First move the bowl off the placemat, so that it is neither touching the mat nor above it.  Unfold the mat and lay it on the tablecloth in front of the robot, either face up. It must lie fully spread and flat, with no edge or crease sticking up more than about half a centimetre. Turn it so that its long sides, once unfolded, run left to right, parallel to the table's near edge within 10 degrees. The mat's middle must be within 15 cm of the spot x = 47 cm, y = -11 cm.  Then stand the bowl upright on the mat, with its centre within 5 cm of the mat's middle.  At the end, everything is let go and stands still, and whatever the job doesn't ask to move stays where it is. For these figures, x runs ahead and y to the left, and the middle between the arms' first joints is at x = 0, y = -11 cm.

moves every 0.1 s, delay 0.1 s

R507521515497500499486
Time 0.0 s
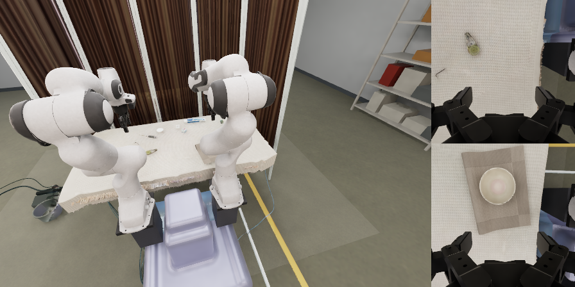C539 R494647502500600498525498403085e523560389 L373646470500600500525500403085e402561357

R515543531493500498486
R522564544489500497472
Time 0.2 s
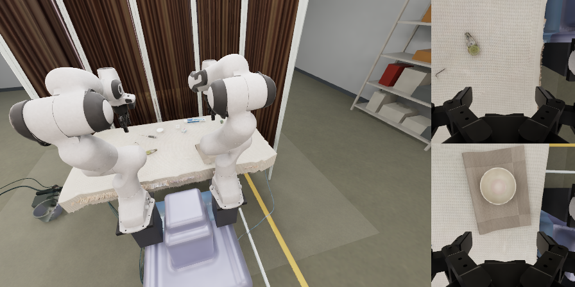C539 R495647503500600498525498403078e522560390 L373646470500600500525500403085e402561357

R528581553486499496484
R528586555484499495475
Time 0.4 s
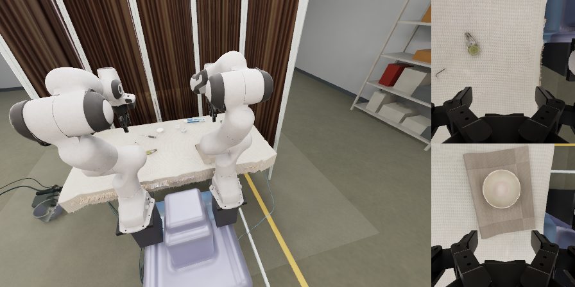C539 R497654508500600496524496403064e521557398 L373646470500600500525500403085e402561357

R525584555485499495488
R521577549489499496490
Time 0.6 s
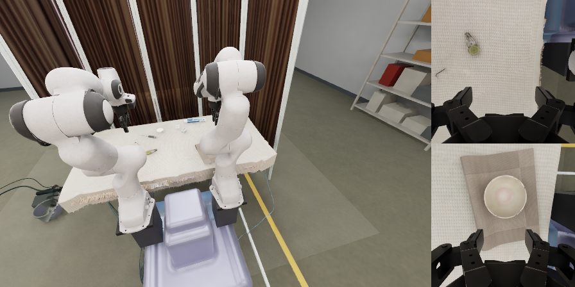C539 R501666514501599489524489403051e517554413 L373646470500600500525500403085e402561357

R517571542493498497500
R512549528496498497500
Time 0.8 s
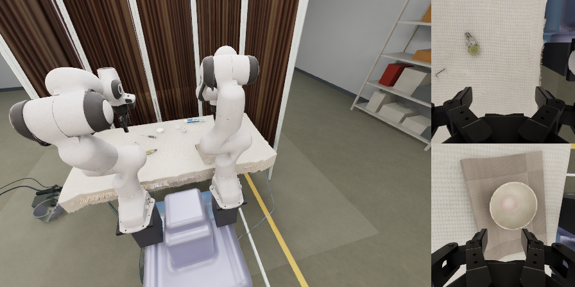C539 R504677521502599484523484404045e515553429 L373646470500600500525500403085e402561357

R507528516497498498500
R504510509
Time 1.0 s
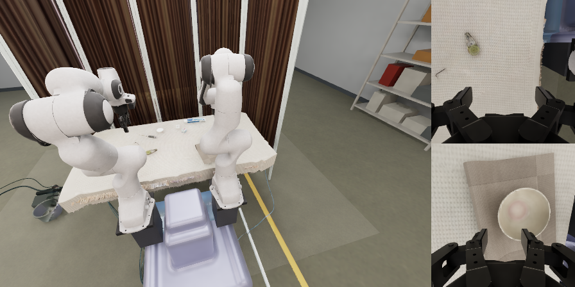C539 R506685525503598482524482405045e513554439 L373646470500600500525500403085e402561357

R503501506
R503499504
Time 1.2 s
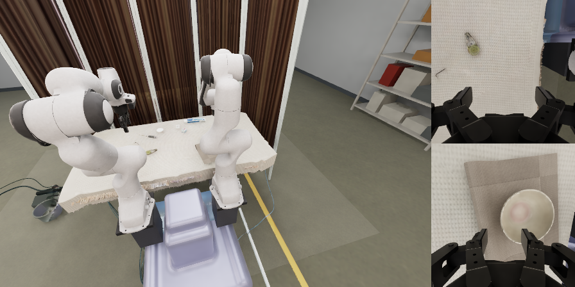C539 R506687526503598481524481405045e512555442 L373646470500600500525500403085e402561357

R503500501
R503501500
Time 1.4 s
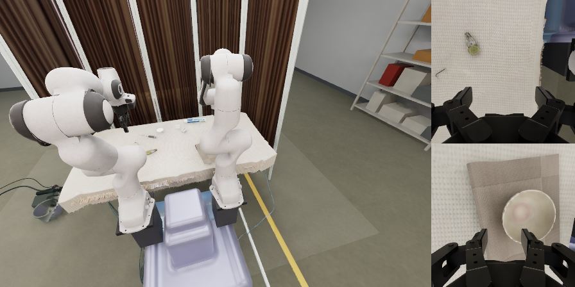C539 R506686527503598482524482405045e512555442 L373646470500600500525500403085e402561357

R503502499
R503502499
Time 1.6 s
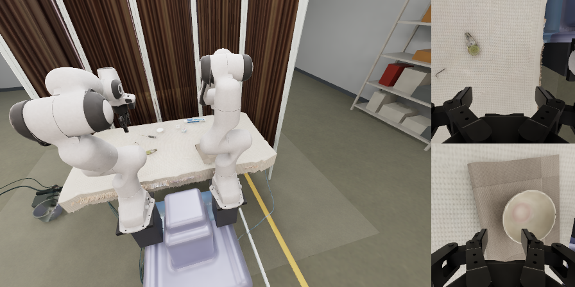C539 R506686527503598482525482405045e512555442 L373646470500600500525500403085e402561357

R503502499
R502502500
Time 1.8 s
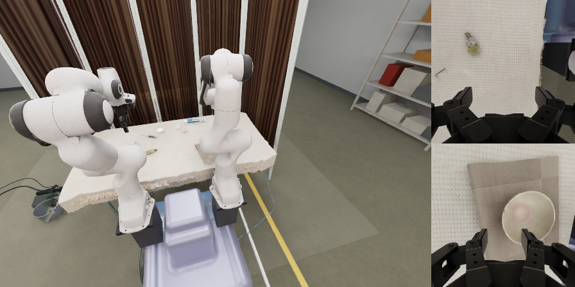C539 R506686526504598482525481405045e512555442 L373646470500600500525500403085e402561357

hold
hold
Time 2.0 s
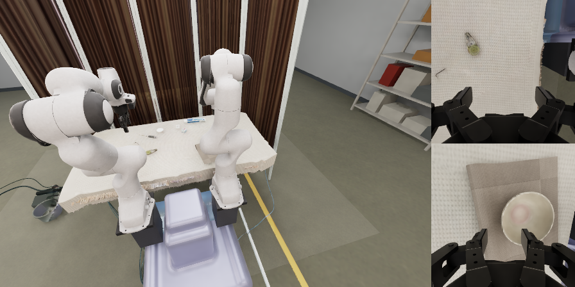C539 R507686526504598481525481405045e512555442 L373646470500600500525500403085e402561357

hold
hold
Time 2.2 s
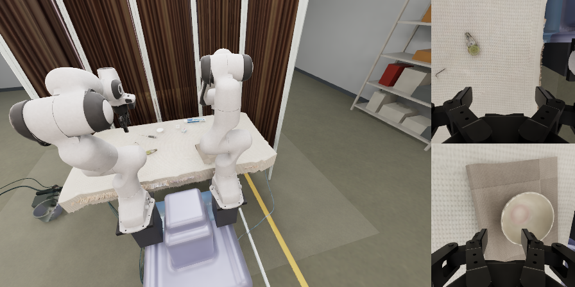C539 R507687526504598481525481405045e512555442 L373646470500600500525500403085e402561357

hold
hold
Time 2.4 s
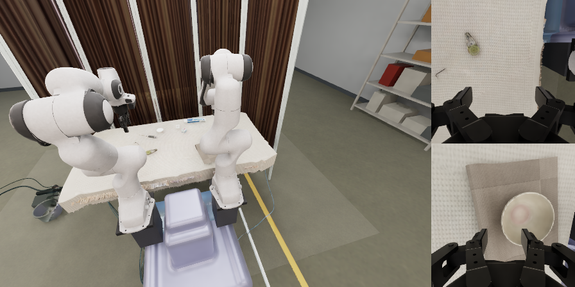C539 R507687526504598481525481405045e512555442 L373646470500600500525500403085e402561357

hold
hold
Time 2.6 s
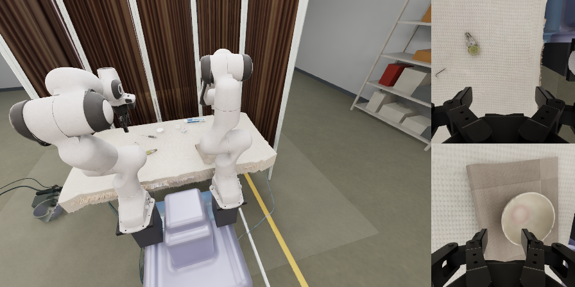C539 R507687527504598481525480405045e512555443 L373646470500600500525500403085e402561357

hold
R500516497
R501534494
R502546492
R502554490
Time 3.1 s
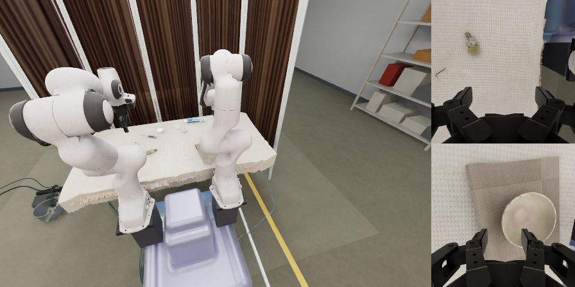C539 R507690526504598481525480405045e512556445 L373646470500600500525500403085e402561357

R502548490
R502539492
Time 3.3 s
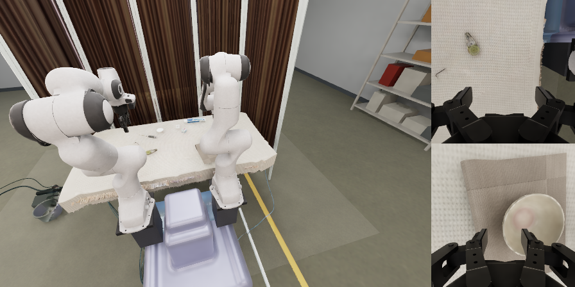C539 R507698525505598480525479405045e511558450 L373646470500600500525500403085e402561357

R501525494
R500516496502501501500
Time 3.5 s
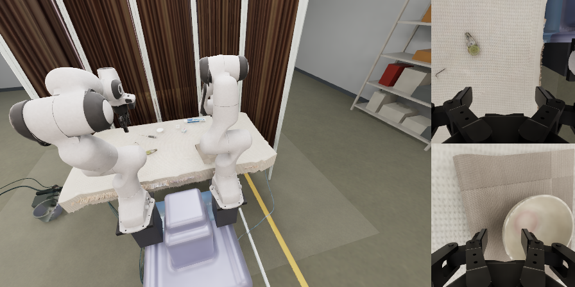C539 R507704524505598479525478406045e510559454 L373646470500600500525500403085e402561357

R500508497503501502500
R499504497503501502500
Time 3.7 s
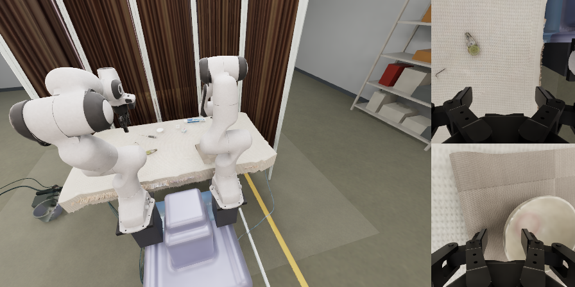C539 R508707524506598479525478406045e510560456 L373646470500600500525500403085e402561357

R499502497503501502500
R499501496503501502500
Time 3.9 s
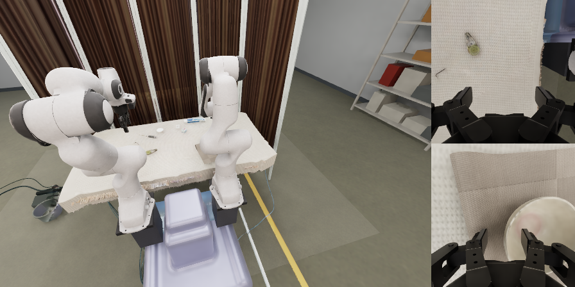C539 R508707524506598479525478406045e509560456 L373646470500600500525500403085e402561357

R499501496502501502460
R499501496502501502460
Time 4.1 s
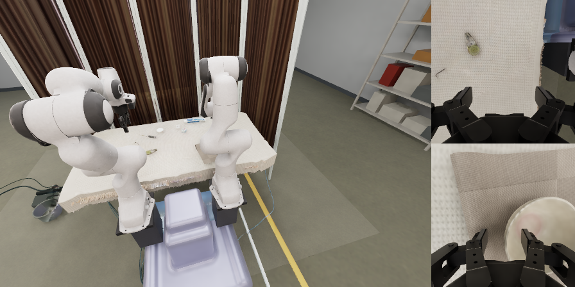C539 R508707524506598480526479406045e510560456 L373646470500600500525500403085e402561357

R498500496502501501460
R498499496501502501470
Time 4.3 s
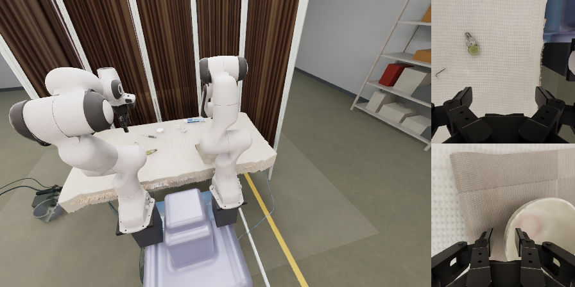C539 R508708524505598480526479406030e510560456 L373646470500600500525500403085e402561357

R497498497501501501485
R497497498501501501494
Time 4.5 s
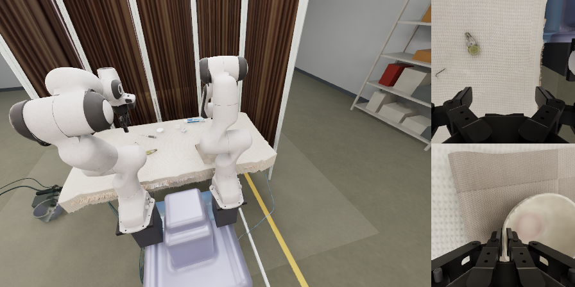C539 R508708523505598481526480405006e510560456 L373646470500600500525500403085e402561357

R497498498500501501495
R498498499500501501495
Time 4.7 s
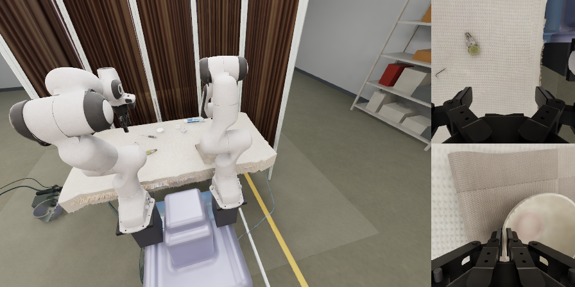C539 R508708523505598481525481405006e510560456 L373646470500600500525500403085e402561357

R498498499
R498498499
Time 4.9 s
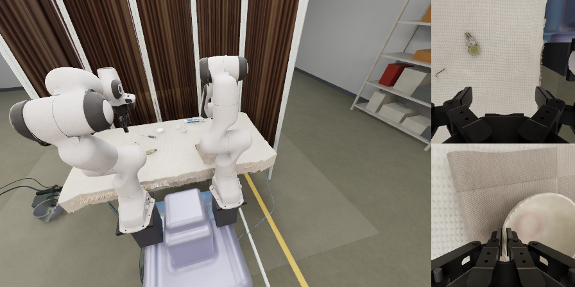C539 R508708523504598481524481405005e510560456 L373646470500600500525500403085e402561357

R499499499
hold
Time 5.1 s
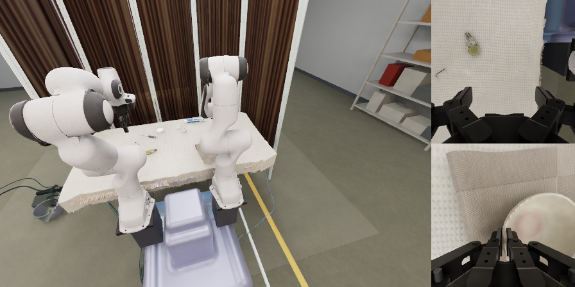C539 R508708523504598481524481405005e510560456 L373646470500600500525500403085e402561357

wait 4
R500481501 L524509503
R501464501 L549517507500498500500
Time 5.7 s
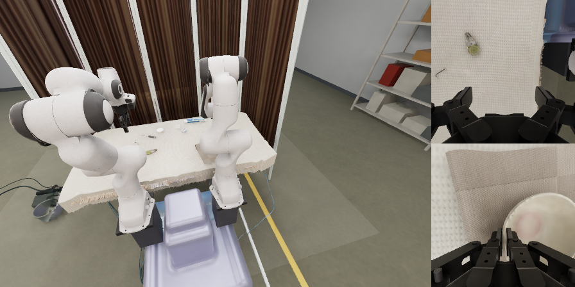C539 R508707523504598481525481405005e510560455 L374646471500600499525500403085e402561357

R520457510 L572526509
R540455521 L584533509500496500500
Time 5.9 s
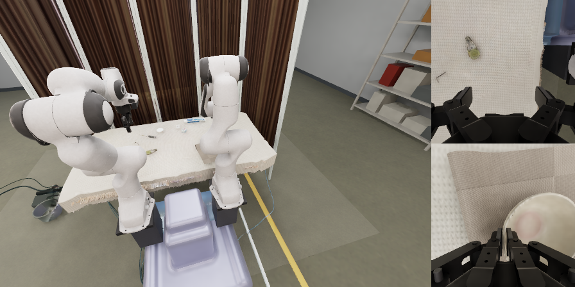C539 R508704523503598481525481405005e510559453 L380647472500600500526500403085e402561357

R565468533 L586537508500496500494
R584483542 L583538509499496499494
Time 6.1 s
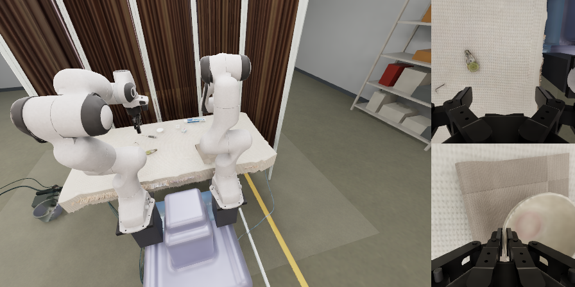C539 R511697525502598482525482405005e512557448 L393651473499600501527501404085e402561357

R594496546 L581538510499496499492
R596505549497500497495 L581538511498496499500
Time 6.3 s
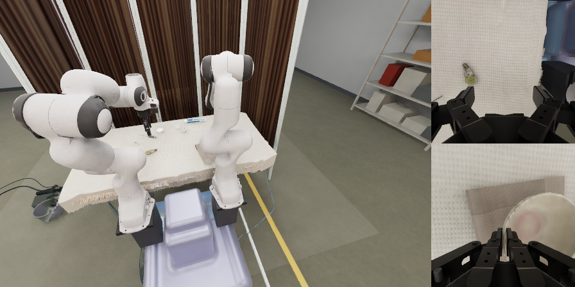C539 R522693530501599484525484404005e515557448 L405655474498600502528502404079e402560358

R594510551496500496495 L582538512498495499500
R592514553496499496495 L583537512497495498500
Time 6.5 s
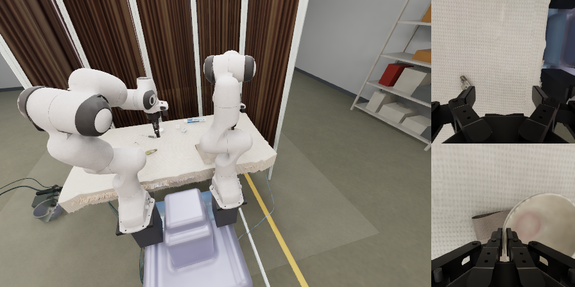C539 R536691535501599485525485404005e517558451 L417660475498600502529503404077e402559362

R590517554496499496495 L585535514497496498500
R589519554496500497495 L587535515497496497500
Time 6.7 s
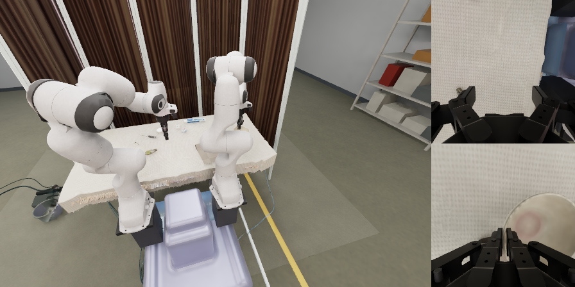C539 R549692541502599485525485404005e519561457 L428665476497600503531504405077e403557367

R568533543496500498495 L589535516496496497494
R547547532496500499495 L589536515496495497494
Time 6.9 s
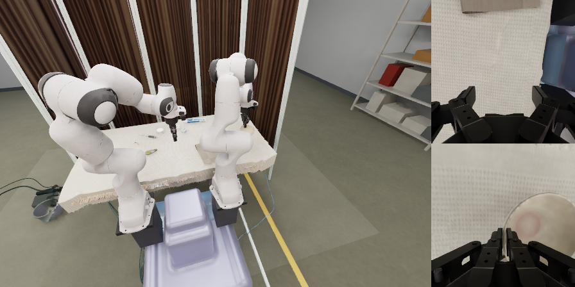C539 R561693547503599485525485404005e522565464 L440669478497600504532504405077e404555375

R526548520496500499495 L588537516496496497492
R512543514496500499495 L587537517496496498500
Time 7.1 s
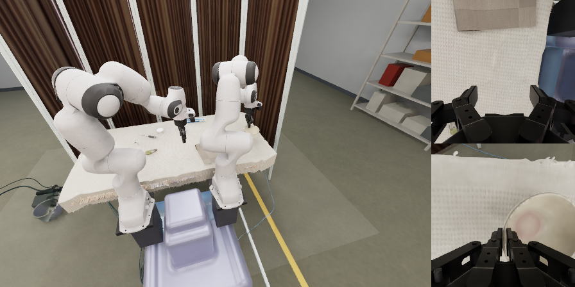C539 R567698550503599484525484405005e524569470 L453673479498600504534504406071e405554384

R507531512 L586539518496496498500
R507521512 L586540518496495497500
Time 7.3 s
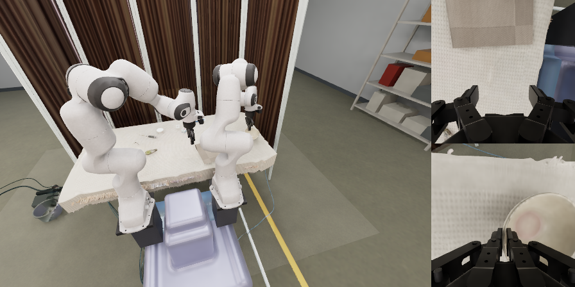C539 R568704550503598482525482405005e525573474 L465677480497600504535505407069e406554395

R509512511 L581541517495496496500
R510508510 L576542514495497496500
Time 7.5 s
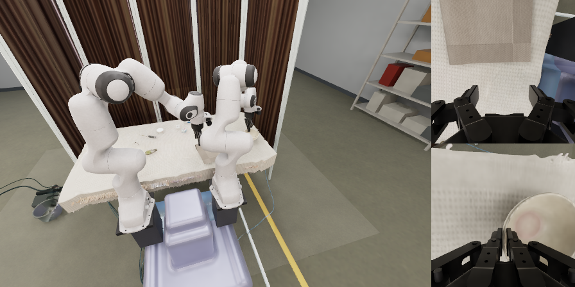C539 R567706551502598481525481405005e525574476 L476681482497600505537506407069e407556408

R510507510 L569542512495498497500
R510507509 L563541512496498498500
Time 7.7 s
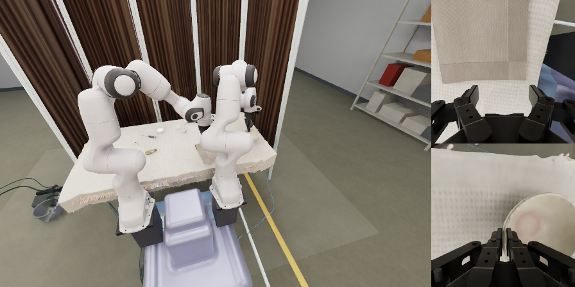C539 R567706551503598481525481405005e525574476 L487686483498600503538504407069e408560420

R509508508 L559541511497499499500
R509508507 L557541511
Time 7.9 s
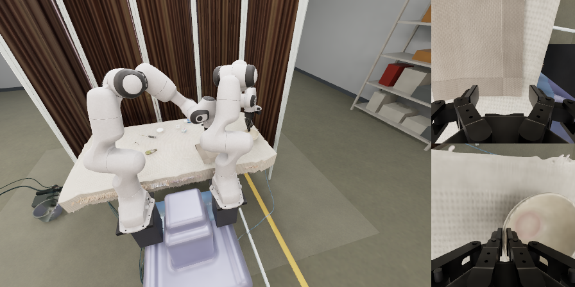C539 R568706552503598481525481405005e525574476 L493690484499600502538502408069e410564428

R506507505 L556541511
R504505503 L555541511
